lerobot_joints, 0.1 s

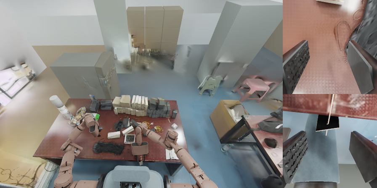R joints -23 112 16 -34 82 107 50, 255 -21 34, -54 -7 -84, 11 -99 1, 52. L joints -138 -62 131 -97 -55 113 30, 484 419 105, 2 -5 -100, -97 -26 0, 47. Camera -55 -57 1249, 70 3 -71, 3 -100 -2
{"right_j1.pos": -22.8, "right_j2.pos": 111.9, "right_j3.pos": 16.2, "right_j4.pos": -33.6, "right_j5.pos": 82.3, "right_j6.pos": 107.4, "right_j7.pos": 50.4, "right_grip.pos": 64, "left_j1.pos": -137.8, "left_j2.pos": -62.0, "left_j3.pos": 130.9, "left_j4.pos": -97.3, "left_j5.pos": -54.6, "left_j6.pos": 112.7, "left_j7.pos": 30.0, "left_grip.pos": 58}

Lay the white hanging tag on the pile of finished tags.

{"right_j1.pos": -23.3, "right_j2.pos": 111.7, "right_j3.pos": 17.5, "right_j4.pos": -33.9, "right_j5.pos": 81.0, "right_j6.pos": 107.9, "right_j7.pos": 50.4, "right_grip.pos": 64, "left_j1.pos": -137.8, "left_j2.pos": -62.0, "left_j3.pos": 130.9, "left_j4.pos": -97.3, "left_j5.pos": -54.6, "left_j6.pos": 112.7, "left_j7.pos": 30.0, "left_grip.pos": 58}
